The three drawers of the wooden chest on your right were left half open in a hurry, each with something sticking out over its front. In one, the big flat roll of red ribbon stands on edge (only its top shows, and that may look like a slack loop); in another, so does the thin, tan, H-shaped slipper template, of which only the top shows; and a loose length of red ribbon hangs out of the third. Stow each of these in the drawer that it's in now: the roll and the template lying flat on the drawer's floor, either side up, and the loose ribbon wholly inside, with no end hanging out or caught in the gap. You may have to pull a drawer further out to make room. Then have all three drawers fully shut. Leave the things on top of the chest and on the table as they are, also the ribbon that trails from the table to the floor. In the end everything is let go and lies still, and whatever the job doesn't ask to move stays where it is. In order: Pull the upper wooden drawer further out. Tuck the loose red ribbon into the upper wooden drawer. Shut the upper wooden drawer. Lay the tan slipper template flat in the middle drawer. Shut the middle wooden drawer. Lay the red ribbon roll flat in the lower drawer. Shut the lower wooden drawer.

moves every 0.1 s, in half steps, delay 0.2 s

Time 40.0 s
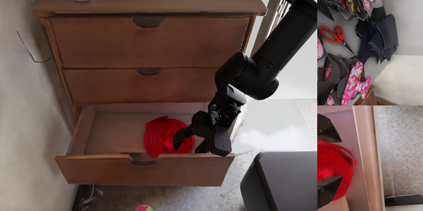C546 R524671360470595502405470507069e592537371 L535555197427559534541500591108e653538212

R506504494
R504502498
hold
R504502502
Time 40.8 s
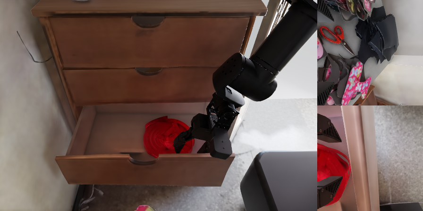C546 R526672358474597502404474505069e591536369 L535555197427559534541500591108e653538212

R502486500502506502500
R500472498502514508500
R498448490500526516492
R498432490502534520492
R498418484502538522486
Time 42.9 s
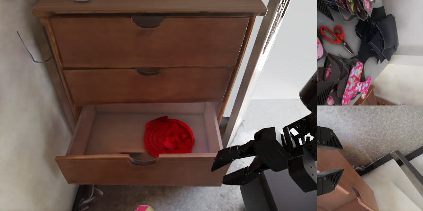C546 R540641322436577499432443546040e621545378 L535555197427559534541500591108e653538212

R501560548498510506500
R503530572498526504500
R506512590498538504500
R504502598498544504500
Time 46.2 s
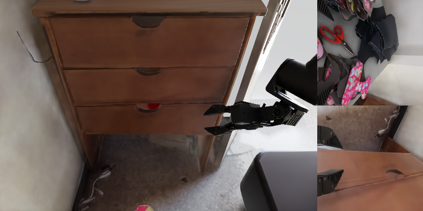C546 R542651378441568543498445584041e631545380 L535555197427559534541500591108e653538212

R501474458498488504515e504494520
R499480470498492502509
R496488484498496502505
R500496496
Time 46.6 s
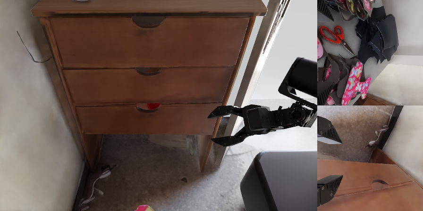C546 R542644365434567533489448584065e634544384 L535555197427559534541500591108e653538212

hold
hold
hold
hold
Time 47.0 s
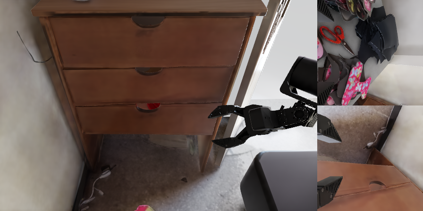C546 R542643363433567532488448585069e634544384 L535555197427559534541500591108e653538212

hold
hold
hold
hold
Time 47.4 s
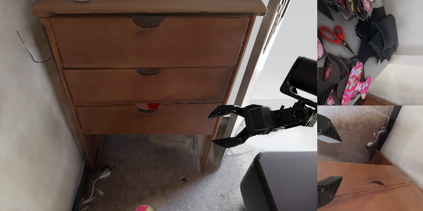C546 R542643363433567532488448585069e634544384 L535555197427559534541500591108e653538212

hold
hold
hold
hold
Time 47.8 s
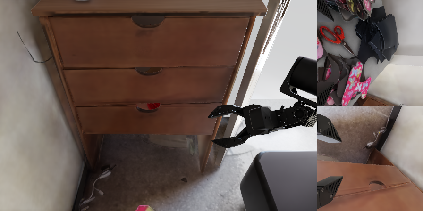C546 R542643363433567532488448585069e634544384 L535555197427559534541500591108e653538212

hold
hold
hold
hold
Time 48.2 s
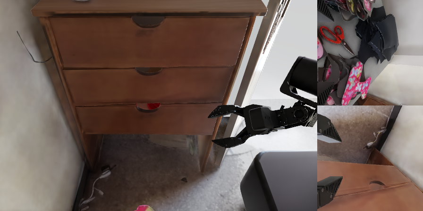C546 R542643363433567532488448585069e634544384 L535555197427559534541500591108e653538212

done
